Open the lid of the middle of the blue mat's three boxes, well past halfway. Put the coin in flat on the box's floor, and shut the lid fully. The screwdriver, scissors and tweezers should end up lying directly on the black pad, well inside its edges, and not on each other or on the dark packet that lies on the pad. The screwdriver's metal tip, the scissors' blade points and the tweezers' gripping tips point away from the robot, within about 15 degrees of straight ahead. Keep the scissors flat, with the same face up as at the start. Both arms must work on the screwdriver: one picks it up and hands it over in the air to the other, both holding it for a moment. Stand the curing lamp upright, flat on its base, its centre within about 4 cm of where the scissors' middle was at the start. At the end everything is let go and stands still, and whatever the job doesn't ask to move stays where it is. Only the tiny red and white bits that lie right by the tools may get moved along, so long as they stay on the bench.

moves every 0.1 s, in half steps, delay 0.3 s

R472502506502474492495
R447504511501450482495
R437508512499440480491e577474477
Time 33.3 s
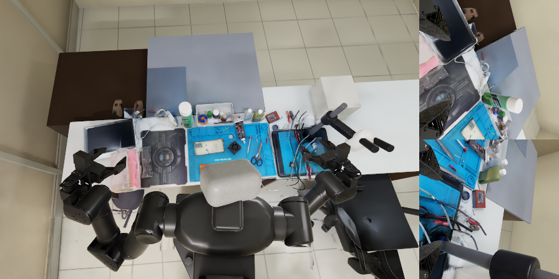C571 R625770340470556577593501536092e587765240 L404741319533559574592499460092e415750221

R435508512501440480493e589466481
R438514510499440478491
R436516510499440480494
R439514512501438480491e580456525
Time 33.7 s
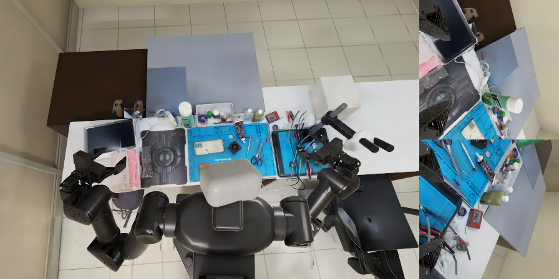C571 R614769342452559565575490565086e596762239 L404741319533559574592499460092e415750221

R439518512501438480493e584446531
R442528510499440478491
R440530510499440480494
R443530512501440480492e550448569
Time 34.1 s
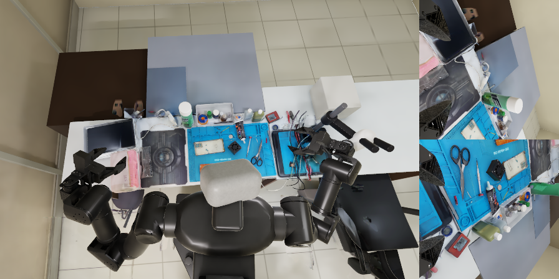C571 R601772345438567541537480590077e611754242 L404741319533559574592499460092e415750221

R445532513501440480494e545444577
R446536509499440478492
R442534510501438478494
R443530514503440478492e482472599
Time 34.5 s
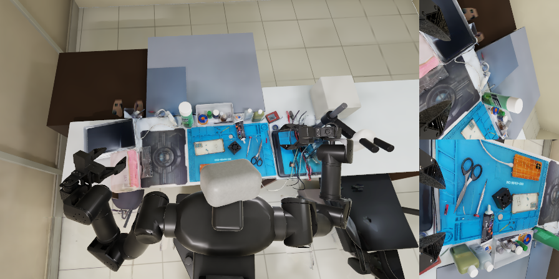C571 R589777346437576514492476597068e621745255 L404741319533559574592499460092e415750221

R441528516501440480494e480460601
R447530513501440478491
R445530515501440478494
R445530513501438478492e452442605
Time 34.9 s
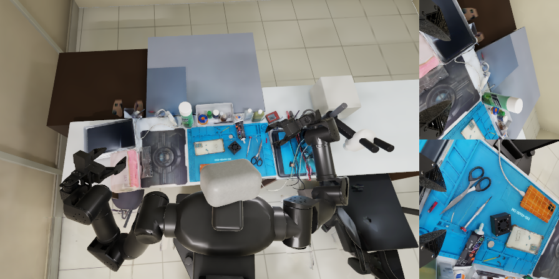C571 R577785348449585489448480583060e621739273 L404741319533559574592499460092e415750221

R447528513501438478494
R451528517503440478491
R447530515503440478494
R471516510501466484500
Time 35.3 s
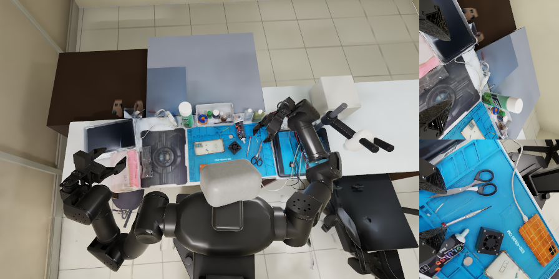C571 R566791350471591471415489552052e612730293 L404741319533559574592499460092e415750221

R494502506500490492500
R510500503
hold
hold
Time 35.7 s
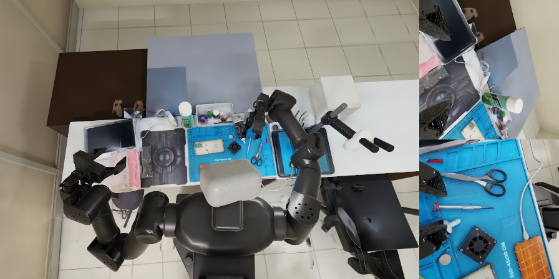C571 R557795352492594467402499522045e597723307 L404741319533559574592499460092e415750221

hold
R500516496504500500483
R502534492506502500483
R503544488506502500473
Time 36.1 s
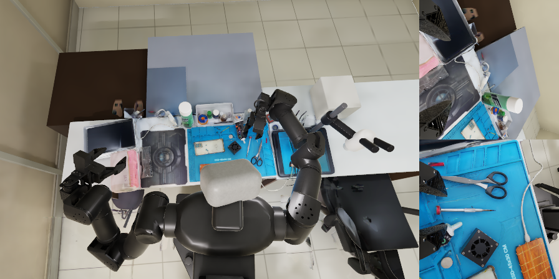C571 R558796352493594467402500522045e597723307 L404741319533559574592499460092e415750221

R501544488506500500481e520496493
R499532490504500500488e514486501
R510522493502498496495
R504510498500500498484
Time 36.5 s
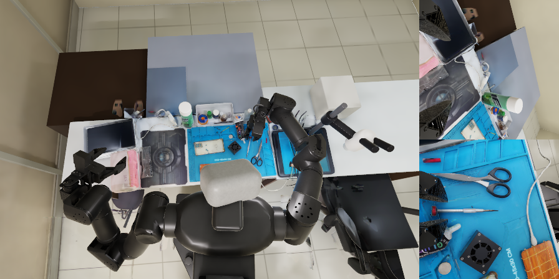C571 R558802351492595471403499523023e600725305 L404741319533559574592499460092e415750221

R502504498500500500485
R500502498500500500491
R500502498500500500495e500490506
R500502500500500500495e500488506
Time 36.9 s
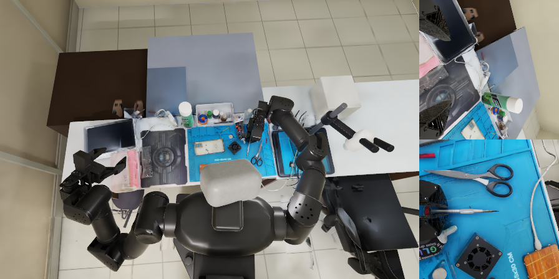C571 R558806350493596472403500523008e601723305 L404741319533559574592499460092e415750221

R504502500500500498495
hold
hold
hold
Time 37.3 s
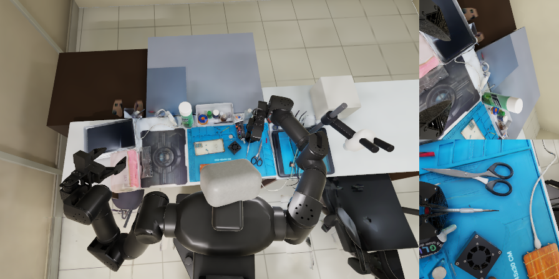C571 R558806350493596472403500522006e602722306 L404741319533559574592499460092e415750221

R500472498 L547518515498524502491
R500440498 L596536530496548504491
R488422503502506502495 L618548537494556504484
R476422503502514502495 L619548539496556504488e461476514
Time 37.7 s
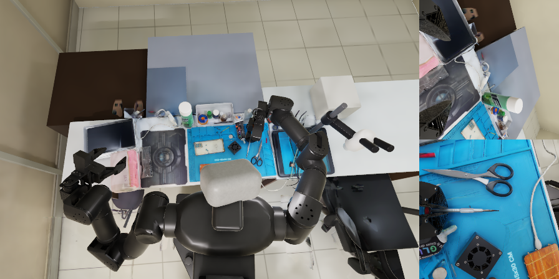C571 R558805349494596472403500523006e602721306 L405741320534559573590500457092e414750222

R450452499502534504495e539466490 L621548539494558504484e445466525
R428482496504550504495e537478484 L612552531490556507488
R427498488504552502495 L616552533490552507484
R421500487504552504495 L616552535488550507489
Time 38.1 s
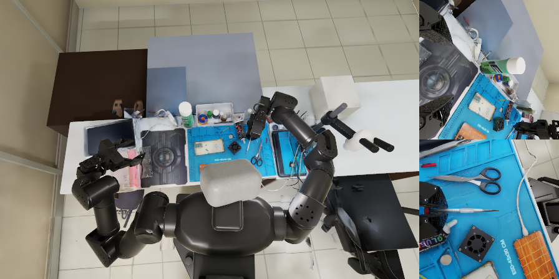C571 R555792350490596473406500533006e608718304 L428749327557562554568502427076e410748226

R421500487504554504495 L616554533485546509485e443456616
R419498487504552504495 L612556535483542513489e454450633
R419498487504552504495 L610558531481538515485
R415498487504552506495 L610560533479534517489
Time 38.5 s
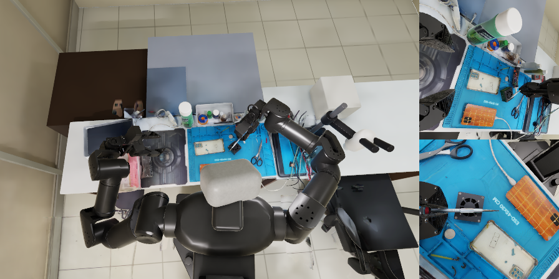C571 R540792349479596482427497569006e613717301 L451760334568568526538498407059e400742241

R415498485502552506495 L608562533475530520485
R417498485502552504495e436552510 L610562535475528522489
R415498487504552504495e419558511 L620564535473528522485
R411500483504552506495 L618562533473528522490
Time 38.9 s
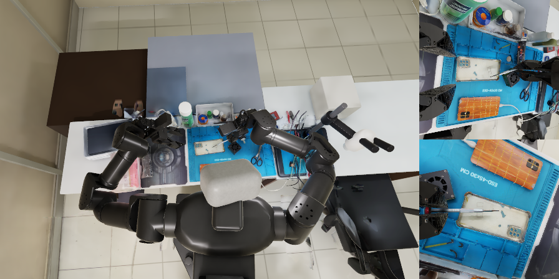C571 R525792348473596495462494592006e608722301 L472771341565576500515487402043e398735269

R445500487502530504495 L569536520485516513493
R475498491500506502495 L525510509496506504500
R502500504
hold
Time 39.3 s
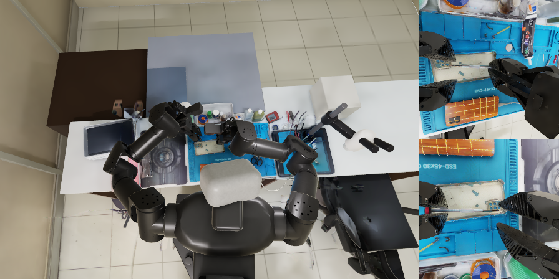C571 R510792346471595508499491600006e594732303 L494783348551582476501471404028e414734296

hold
hold
hold
L513522491
L527546484
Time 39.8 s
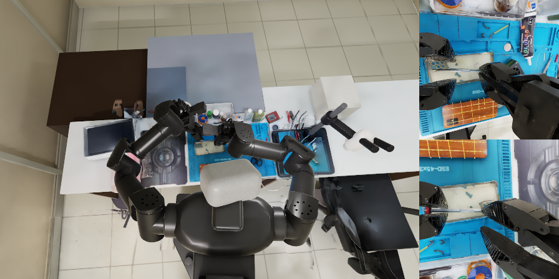C571 R509792346471595509500491600006e592733303 L495784348550583475500470404026e417733299

L529548480
L521536485
L510518493500500500474
L502508496500500500474
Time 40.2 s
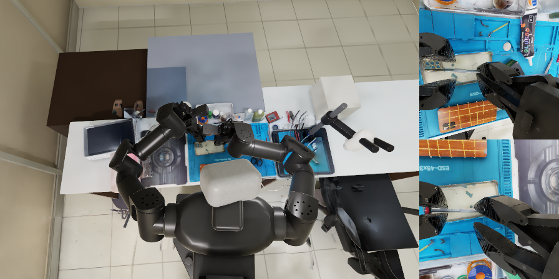C571 R509792346471595509500491600006e592733303 L498789347550583475500471404026e419735298

L500502500500500500483
L500502496500500500494e494492502
L500502498500500500494e494492502
L500500498500500500494
